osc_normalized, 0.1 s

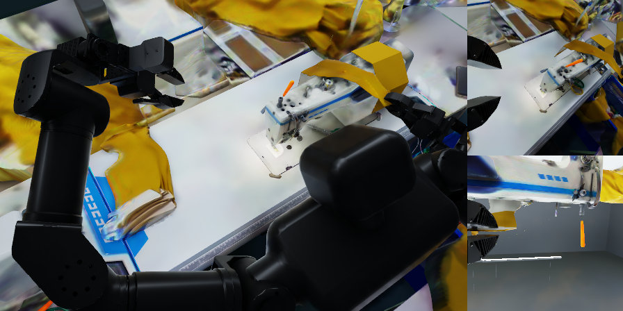R 249 -393 281, 93 35 13, -14 1 99, 9. L 435 151 458, 3 -63 -78, -77 48 -42, 37. Camera -87 334 1053, 45 -28 -85, -53 -85 0

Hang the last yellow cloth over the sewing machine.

[-0.036, 0.001, -0.065, -0.003, -0.061, 0.006, 1.00, 0.000, 0.000, 0.000, 0.000, 0.000, 0.000, 0.20]
